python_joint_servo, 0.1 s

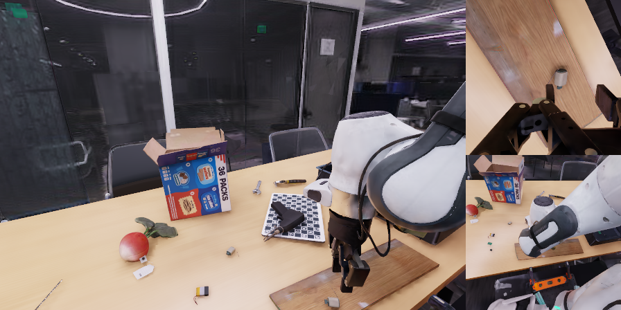R joints 21 -9 -4 -166 -1 157 -39, 320 104 98, -3 -1 -100, -83 56 2, 50. Camera 106 480 506, 83 -46 -32, -49 -87 -2
arm.servo_j([0.375, -0.150, -0.066, -2.905, -0.013, 2.744, -0.676])
arm.gripper.move(0.050)

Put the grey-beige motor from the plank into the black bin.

arm.servo_j([0.379, -0.134, -0.065, -2.900, -0.001, 2.780, -0.666])
